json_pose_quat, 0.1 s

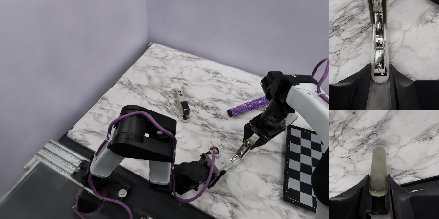R 326 -93 102, -4 2 -100, -49 -87 0, 29. L 236 -37 19, 81 -53 -23, -55 -84 -2, 29. Camera -111 -6 726, 54 29 -79, 47 -88 -1
{"right": {"position": [0.326, -0.093, 0.102], "rotation": [0.006, -0.967, 0.253, 0.023], "gripper": 0.029}, "left": {"position": [0.236, -0.037, 0.019], "rotation": [0.171, 0.751, -0.230, 0.595], "gripper": 0.029}}

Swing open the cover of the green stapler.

{"right": {"position": [0.346, -0.098, 0.086], "rotation": [-0.007, -0.964, 0.265, 0.007], "gripper": 0.025}, "left": {"gripper": 0.000}}
